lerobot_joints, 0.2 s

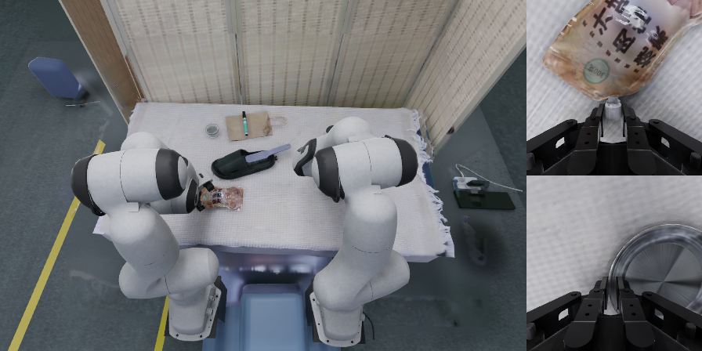R joints 19 21 -13 -141 15 161 -35, 474 -221 26, 1 1 -100, -31 -95 -1, 9. L joints 11 8 -4 -166 5 174 9, 335 286 25, 1 0 -100, -78 -63 0, 18. Camera -175 -8 1212, 48 2 -88, 3 -100 -1
{"right_j1.pos": 19.2, "right_j2.pos": 20.9, "right_j3.pos": -13.3, "right_j4.pos": -141.1, "right_j5.pos": 15.4, "right_j6.pos": 161.2, "right_j7.pos": -34.9, "right_grip.pos": 11, "left_j1.pos": 11.4, "left_j2.pos": 7.9, "left_j3.pos": -3.9, "left_j4.pos": -166.0, "left_j5.pos": 4.6, "left_j6.pos": 174.0, "left_j7.pos": 9.1, "left_grip.pos": 21}

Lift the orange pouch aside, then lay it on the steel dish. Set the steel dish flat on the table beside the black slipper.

{"right_j1.pos": 21.7, "right_j2.pos": 15.3, "right_j3.pos": -17.1, "right_j4.pos": -141.9, "right_j5.pos": 10.7, "right_j6.pos": 155.9, "right_j7.pos": -32.1, "right_grip.pos": 1, "left_j1.pos": 13.3, "left_j2.pos": 1.1, "left_j3.pos": -6.5, "left_j4.pos": -166.7, "left_j5.pos": 0.5, "left_j6.pos": 167.9, "left_j7.pos": 12.5, "left_grip.pos": 0}
